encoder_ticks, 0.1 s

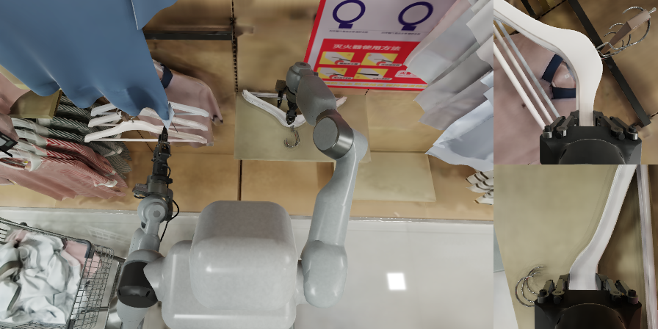R joints 39 77 -119 44 64 -22 -61, 654 -205 55, 0 0 -100, 98 -18 0, 45. L joints 83 -68 -34 -132 -77 -1 -21, 490 262 270, 100 2 1, 0 -52 86, 24. Camera -9 -47 1312, 34 2 -94, 2 -100 -1
2487,2919,692,2552,2778,1797,1350,45,2996,1277,1663,549,1175,2040,1804,24

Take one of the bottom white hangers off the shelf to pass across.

2486,2918,695,2552,2774,1796,1349,0,3002,1274,1667,556,1179,2034,1812,0
